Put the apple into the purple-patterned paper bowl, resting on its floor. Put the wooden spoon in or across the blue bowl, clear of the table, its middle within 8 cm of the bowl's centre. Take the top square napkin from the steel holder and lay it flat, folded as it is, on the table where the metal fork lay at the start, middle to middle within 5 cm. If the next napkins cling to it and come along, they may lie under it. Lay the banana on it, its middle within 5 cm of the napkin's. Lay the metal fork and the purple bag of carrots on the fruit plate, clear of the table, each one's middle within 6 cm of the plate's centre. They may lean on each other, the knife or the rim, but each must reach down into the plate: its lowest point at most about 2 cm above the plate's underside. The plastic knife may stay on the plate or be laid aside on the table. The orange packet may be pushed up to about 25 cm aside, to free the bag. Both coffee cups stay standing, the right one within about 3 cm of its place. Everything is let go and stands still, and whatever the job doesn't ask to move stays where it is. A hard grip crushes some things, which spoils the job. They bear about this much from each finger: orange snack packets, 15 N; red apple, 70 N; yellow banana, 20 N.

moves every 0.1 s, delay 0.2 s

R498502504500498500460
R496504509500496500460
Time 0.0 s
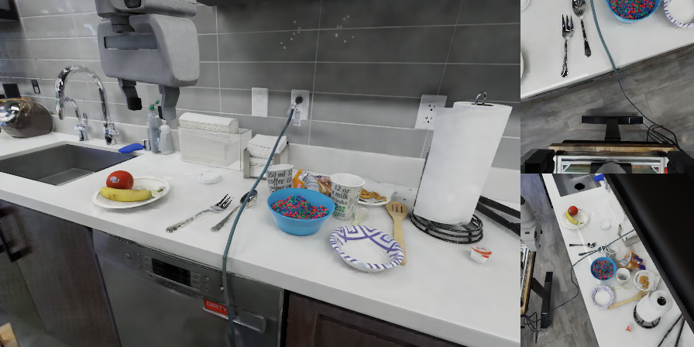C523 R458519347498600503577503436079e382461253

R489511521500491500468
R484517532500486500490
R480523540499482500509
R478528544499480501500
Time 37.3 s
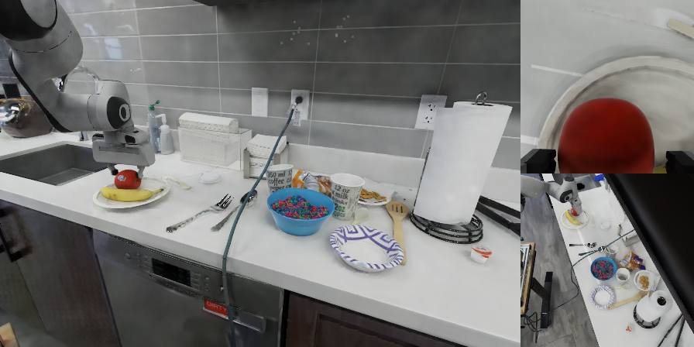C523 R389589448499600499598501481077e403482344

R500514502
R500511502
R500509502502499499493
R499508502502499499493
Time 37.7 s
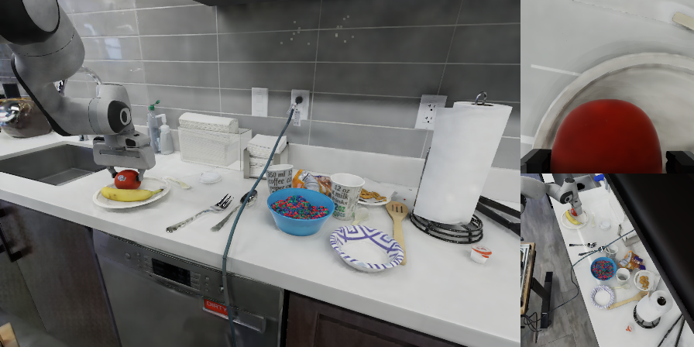C523 R389591448499600499598501481077e403482345

R499508502
R500508501
R500507500
R501506500
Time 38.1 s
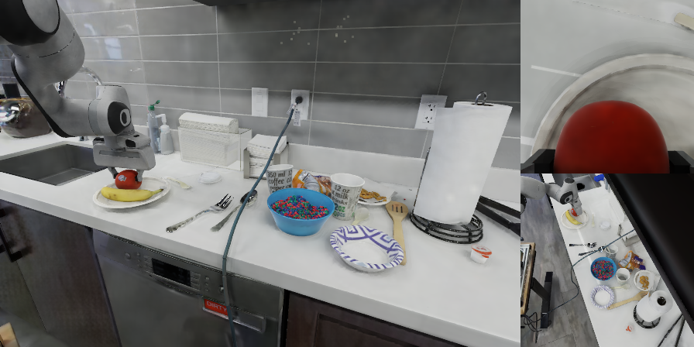C523 R388592448499600500598501481069e403483345

R501504499
R501503499500500500493
R500503499500500500493
R501502499500500500486
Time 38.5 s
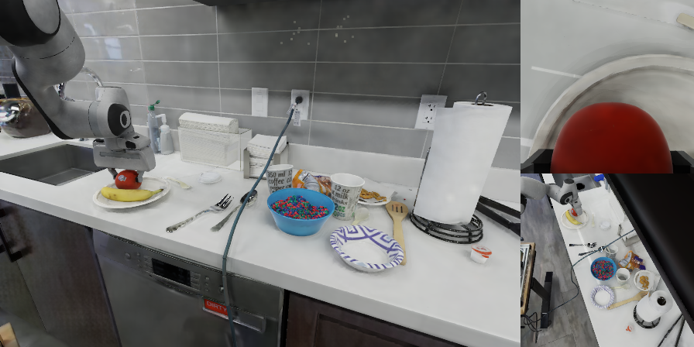C523 R388593448499600501598501481069e403483345

R500502499500500500486
R500502499500500500493
R500502499500500500493
R500502499500500500493
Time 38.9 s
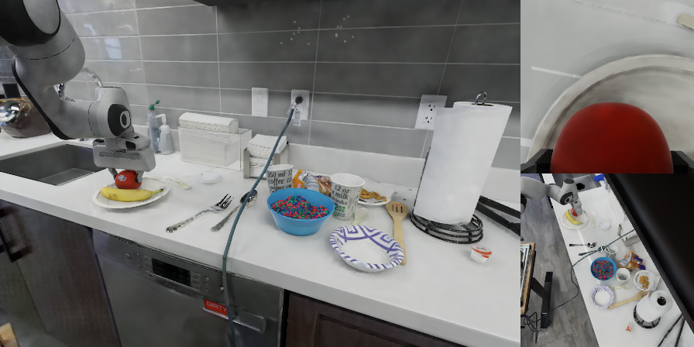C523 R388593448499600501598501482066e403483345

R501502499
R501502499
R500502499
R500502499
R500502499
R500502499
R500502499
R501501499
R501499499
R501492499
R502485498
R505472498
R508459497
R510449496
R512442494
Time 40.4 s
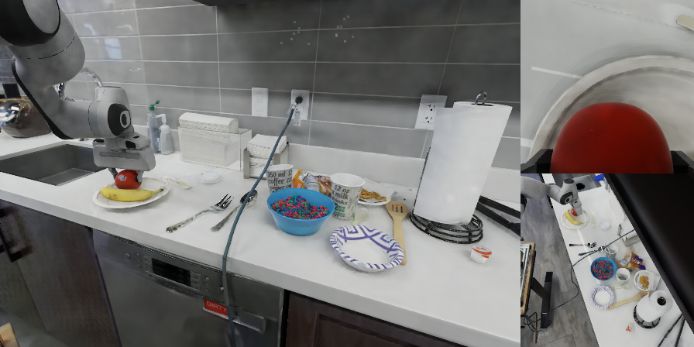C523 R388592449499600501598501482066e403482345

R512448493
R510456492
R507470492
R504480492
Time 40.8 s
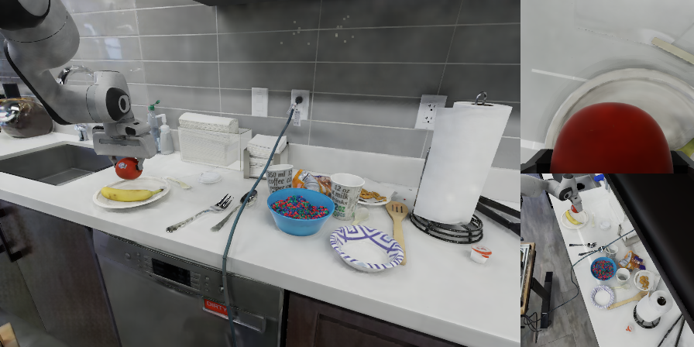C523 R391581449500600502598500481066e403478341

R503485492
R502486493
R502485494
R502485495
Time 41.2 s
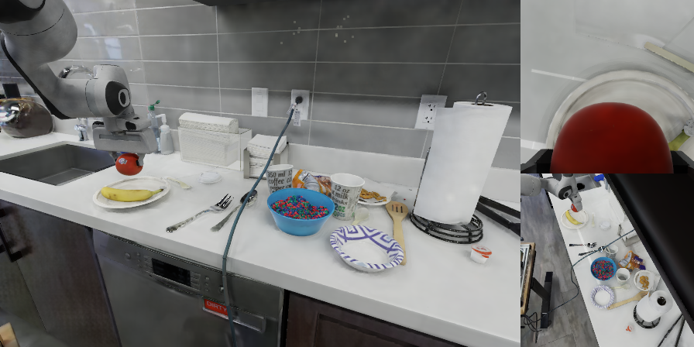C523 R392578449501600502598500481066e404477340

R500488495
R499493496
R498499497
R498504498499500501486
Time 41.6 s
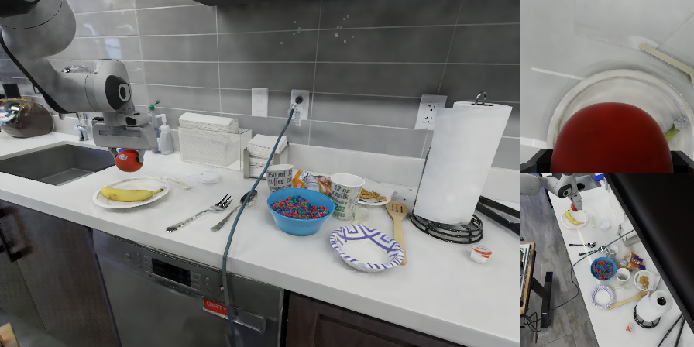C523 R393574448500600501598500482061e404475338

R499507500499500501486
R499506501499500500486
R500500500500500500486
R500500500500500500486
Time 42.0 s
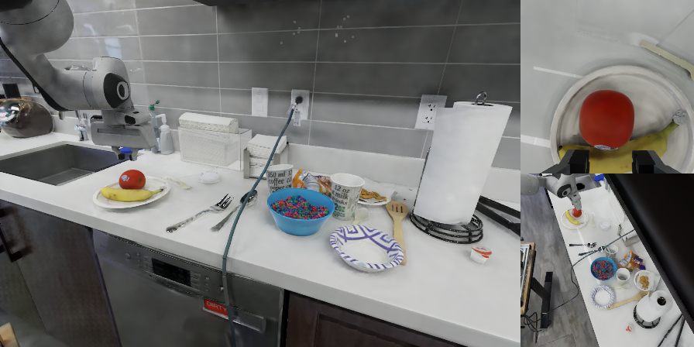C523 R392574446499600500598501482033e404474337

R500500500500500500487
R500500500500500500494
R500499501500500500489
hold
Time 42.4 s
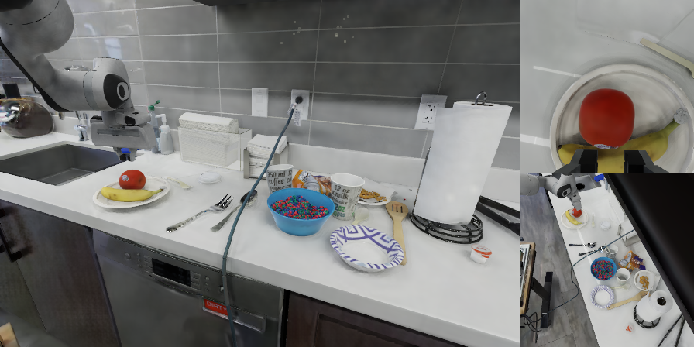C523 R392574446499600500598501482009e404474337

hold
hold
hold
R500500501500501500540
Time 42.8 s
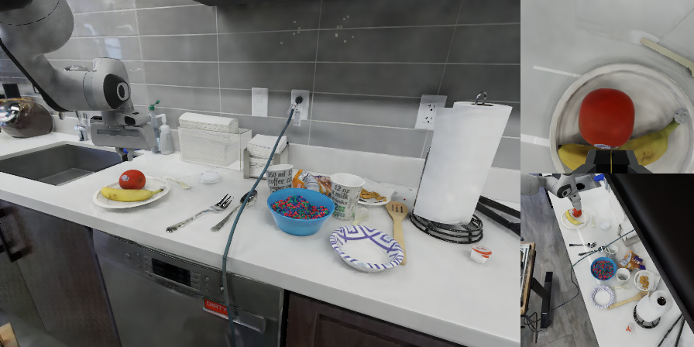C523 R392574446499600500598501482001e404474337

R500501502500501500540
R500503503500503500540
R500505505500504500540
R500508506500506500530
